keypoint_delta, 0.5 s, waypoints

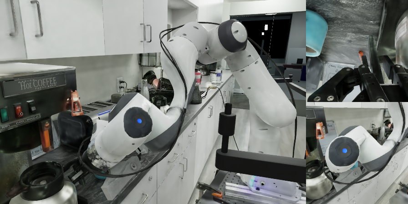R -227 381 573, -57 68 47, -50 17 -85, 31. Camera 492, 0 25 97, 100 0 0

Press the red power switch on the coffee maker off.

R562467474491510482502507486
